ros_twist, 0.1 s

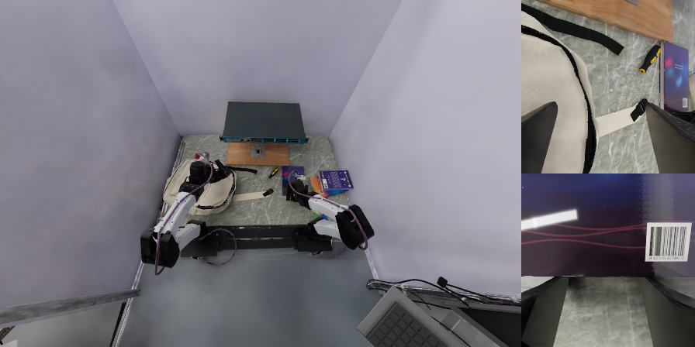R 226 -231 18, 60 -4 -80, -6 -100 0, 70. L 295 185 183, 77 -42 -48, -3 -78 62, 84. Camera -180 12 975, 51 -3 -86, -2 -100 3

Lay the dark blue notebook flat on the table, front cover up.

right_twist: {linear: {x: -0.008, y: -0.001, z: -0.001}, angular: {x: 0.00, y: 0.00, z: 0.00}}
right_gripper: {position: 0.070}
left_twist: {linear: {x: 0.000, y: 0.000, z: 0.000}, angular: {x: 0.00, y: 0.00, z: 0.00}}
left_gripper: {position: 0.084}
